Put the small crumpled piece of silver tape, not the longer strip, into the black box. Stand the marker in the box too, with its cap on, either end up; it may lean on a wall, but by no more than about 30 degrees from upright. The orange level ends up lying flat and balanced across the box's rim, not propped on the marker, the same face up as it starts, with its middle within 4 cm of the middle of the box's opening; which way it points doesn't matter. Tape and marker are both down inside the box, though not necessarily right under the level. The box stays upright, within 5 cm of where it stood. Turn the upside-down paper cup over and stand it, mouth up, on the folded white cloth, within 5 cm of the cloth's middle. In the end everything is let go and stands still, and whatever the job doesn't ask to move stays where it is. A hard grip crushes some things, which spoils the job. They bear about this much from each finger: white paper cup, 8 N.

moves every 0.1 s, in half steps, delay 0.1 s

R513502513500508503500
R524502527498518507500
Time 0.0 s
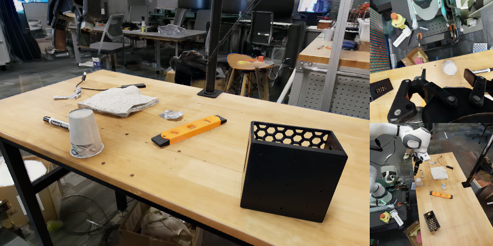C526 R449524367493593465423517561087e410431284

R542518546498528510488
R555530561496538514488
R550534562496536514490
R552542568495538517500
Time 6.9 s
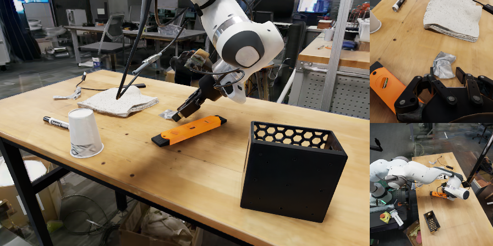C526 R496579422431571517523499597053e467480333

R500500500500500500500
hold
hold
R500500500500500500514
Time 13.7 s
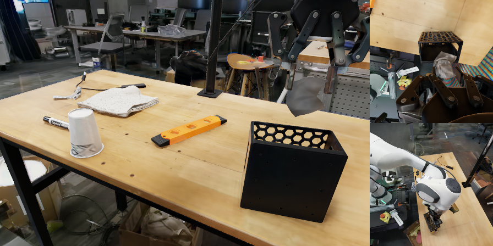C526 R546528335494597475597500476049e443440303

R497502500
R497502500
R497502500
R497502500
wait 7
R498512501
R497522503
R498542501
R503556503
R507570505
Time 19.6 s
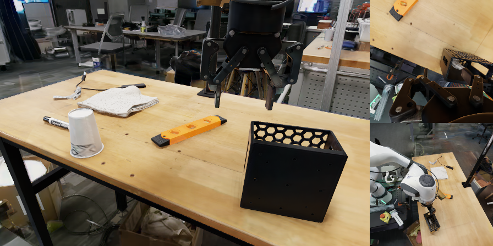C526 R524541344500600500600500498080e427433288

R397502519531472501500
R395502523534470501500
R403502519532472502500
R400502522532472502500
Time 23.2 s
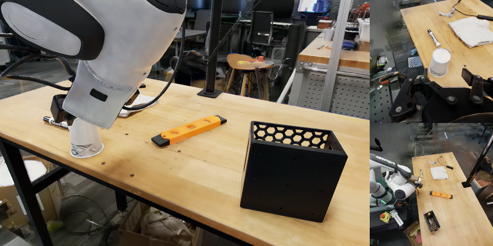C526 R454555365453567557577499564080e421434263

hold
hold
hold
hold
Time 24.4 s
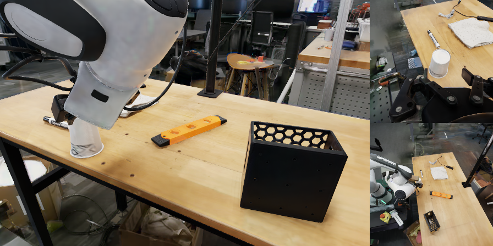C526 R453555366453566558577500564080e421434265

R486512514
R487514516
R488514514
R488516517
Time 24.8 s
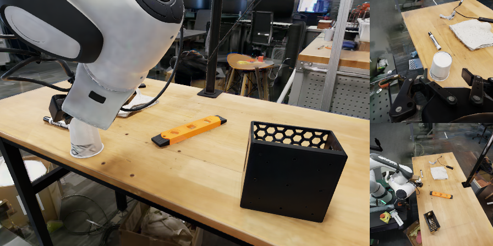C526 R451555368451566558577500564080e422433266

R490516516
R491516515496502495500
R493518516496502495500
R493518516498502494500
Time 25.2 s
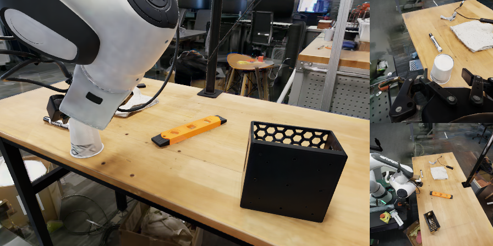C526 R449556369450565558576501564080e422433267

R494518515497502493500
R493518516497502493500
R493518516497502493500
R493518516497502493500
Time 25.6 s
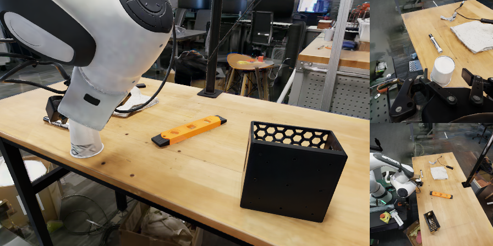C526 R448557371451565558577501564080e423433269

R493520513495502494500
R491520515495502494500
R493518513495502494500
R494520515497502493500
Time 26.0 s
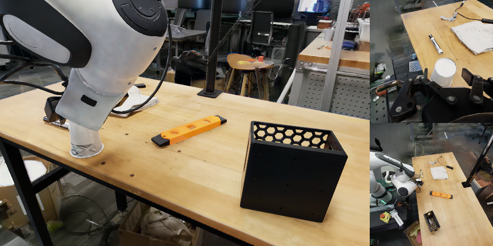C526 R446558373451565558577501564080e423433271

R494520515497502493500e495496529
R496520514497502493500e494496528
R496522511495500494500
R500526510495502494500
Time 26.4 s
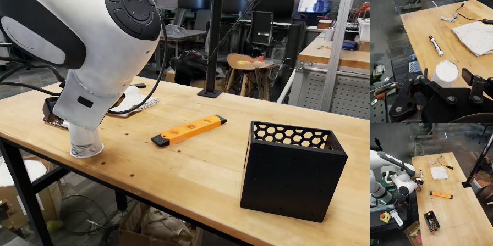C526 R444559375451565558577501564080e423432274

R503524507497502493500
R504520505497502493481
R504516502495502494481
R504512502495502494483
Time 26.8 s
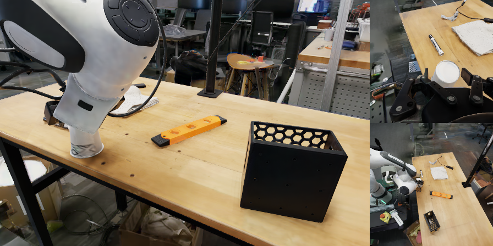C526 R444561376451565558577501564073e423432277

R503508503496502495493
R503508503498502494500
R503508503
R501506502
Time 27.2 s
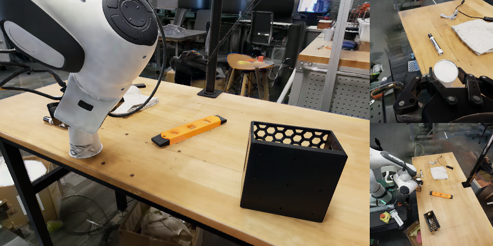C526 R444562376452566558577500564060e423432277

R499504498
hold
hold
hold
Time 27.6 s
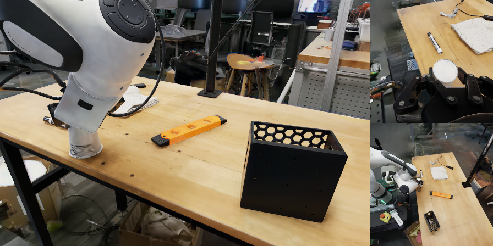C526 R444562376453567558577499563060e423432278

R499506498
R499512498
R497516497
R497520497
R500522497
R500520497
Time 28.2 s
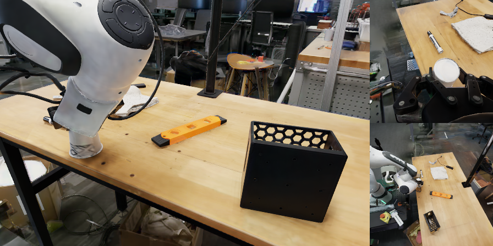C526 R444564376453567558578500563060e424432280

R502518499
R503518500
R504516502
R507516502
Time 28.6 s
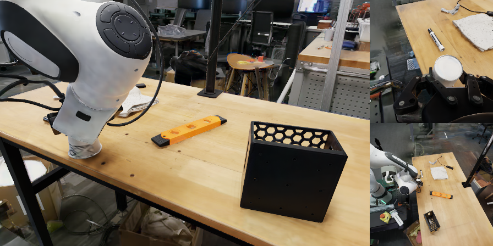C526 R443567376454567558578500563060e424432283

R507516502
R507516502
R507520502
R506524501
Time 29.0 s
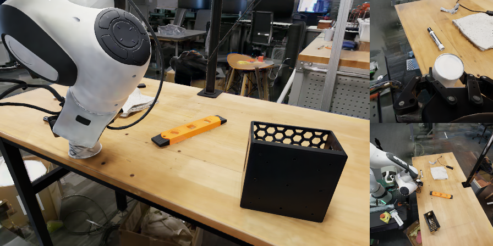C526 R444568376454567559578499563061e424432285

R506528501
R504532499
R505538496496496501500
R500500500500500500500
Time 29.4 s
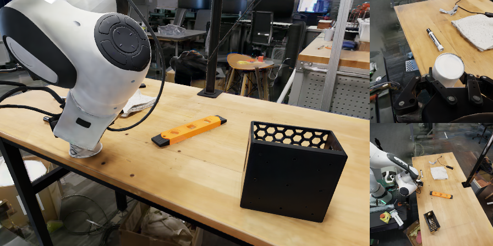C526 R444569377454565560578498562061e425432286

R500500500
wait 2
R501486502493500495500
R501474502488500492500
R503470503476498483500
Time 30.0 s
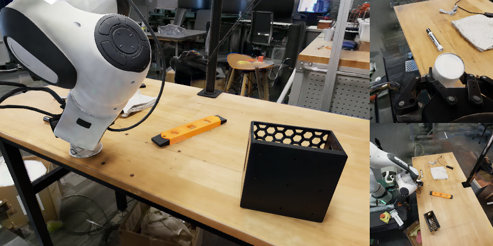C526 R444569377455566559578498562061e424432285

R502468506468498477500
R502468509463500470500
R503470510462500469500
R505478509461502467500
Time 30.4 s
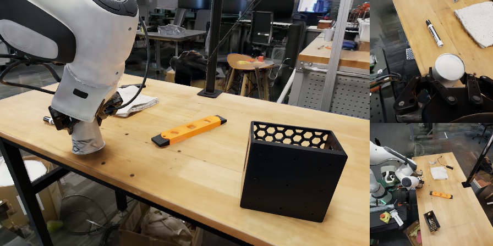C526 R444567378463581546577499564061e422432281

R509484505459502469500
R515490503459504469500
R520494502458504467500
R522500502457506465500
